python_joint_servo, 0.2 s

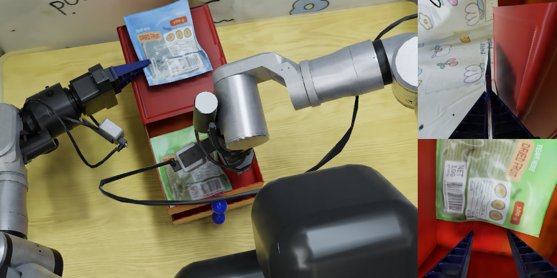R joints -103 -34 89 -100 -94 69 -107, 311 20 166, -3 11 -99, 96 28 0, 55. L joints -40 49 -31 -55 -26 -69 108, 488 135 250, 26 -96 -6, 1 6 -100, 6. Camera 48 109 1266, 26 -6 -96, -21 -98 0
right.servo_j([-1.796, -0.589, 1.548, -1.748, -1.637, 1.198, -1.868])
right.gripper.move(0.055)
left.servo_j([-0.700, 0.854, -0.542, -0.958, -0.456, -1.197, 1.888])
left.gripper.move(0.006)

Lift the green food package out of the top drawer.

right.servo_j([-1.800, -0.606, 1.544, -1.804, -1.591, 1.169, -1.823])
right.gripper.move(0.056)
left.servo_j([-0.693, 0.857, -0.555, -0.964, -0.469, -1.184, 1.884])
left.gripper.move(0.000)
